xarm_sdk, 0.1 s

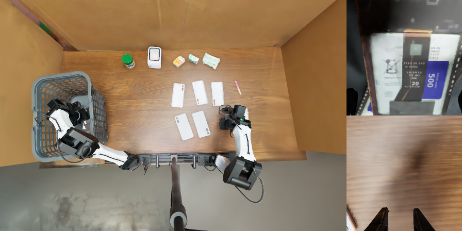R 231 -314 61, 11 2 -99, 0 -100 -2, 24. L 263 566 61, 0 0 -100, 43 -90 0, 95. Camera 141 1 1019, 15 0 -99, 0 -100 0
right.set_servo_cartesian([230.8, -314.1, 60.8, -179.0, -6.3, 0.1])
right.set_gripper_position(212)
left.set_servo_cartesian([263.3, 565.9, 61.2, -179.9, -0.2, 25.7])
left.set_gripper_position(846)

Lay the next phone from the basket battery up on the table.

right.set_servo_cartesian([232.3, -347.9, 71.6, -178.9, -6.6, -0.5])
left.set_servo_cartesian([258.4, 559.8, 55.3, -180.6, 1.1, 25.3])
left.set_gripper_position(850)
